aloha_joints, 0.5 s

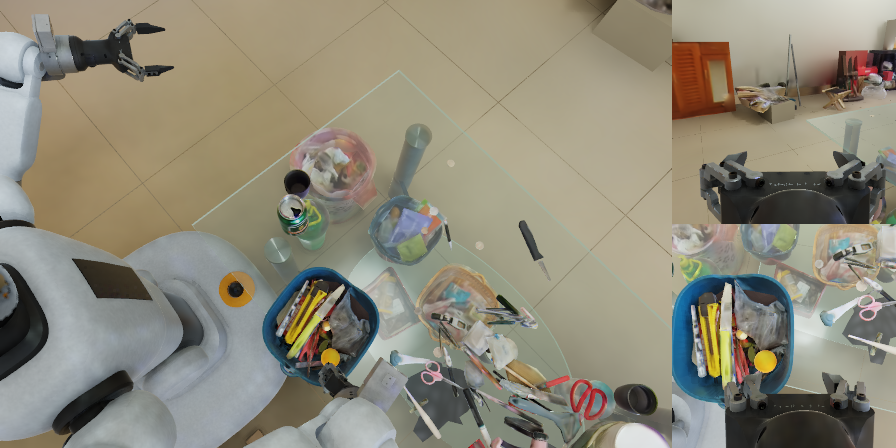R joints -66 -72 0 128 123 -29 -29, 279 -349 162, 11 14 -98, 25 -96 -11, 73. L joints 86 -60 -86 -112 -25 35 63, 418 442 181, 89 -37 -26, -39 -92 0, 102. Camera 291 -295 1016, 18 22 -96, 77 -63 0
[1.504, -1.049, -1.494, -1.960, -0.437, 0.619, 1.096, 1.00, -1.160, -1.256, -0.008, 2.229, 2.148, -0.506, -0.505, 0.72]

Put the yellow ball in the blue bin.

[1.504, -1.049, -1.494, -1.960, -0.437, 0.619, 1.096, 1.00, -1.168, -1.280, -0.043, 2.189, 2.117, -0.502, -0.567, 0.78]
